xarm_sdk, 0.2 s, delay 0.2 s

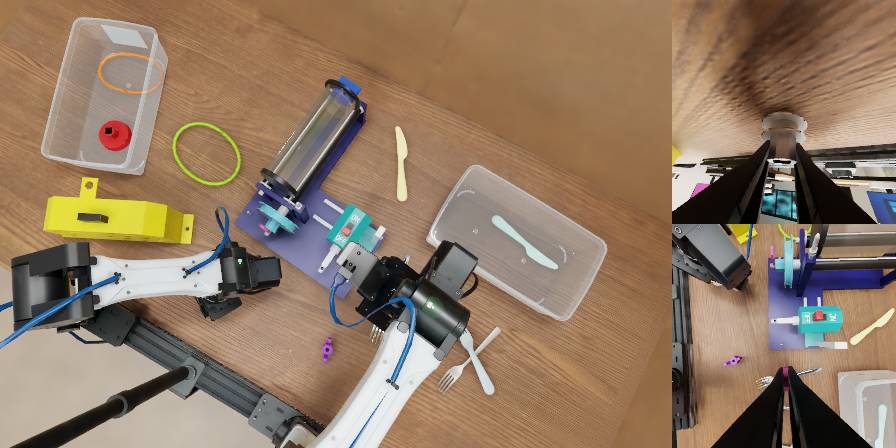R 316 -213 206, 4 43 -90, 99 -10 0, 5. L 131 45 32, -41 22 -88, -48 -88 0, 24. Camera 271 -180 959, 14 8 -99, 49 -87 0
right.set_servo_cartesian([316.2, -213.3, 206.0, 180.0, -25.5, 84.2])
right.set_gripper_position(44)
left.set_servo_cartesian([130.5, 44.5, 32.4, -180.0, 27.8, -28.6])
left.set_gripper_position(219)

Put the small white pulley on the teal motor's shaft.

right.set_servo_cartesian([316.4, -213.2, 206.3, 180.0, -25.5, 84.2])
right.set_gripper_position(0)
left.set_servo_cartesian([132.0, 40.4, 64.0, -179.7, 25.9, -28.6])
left.set_gripper_position(192)
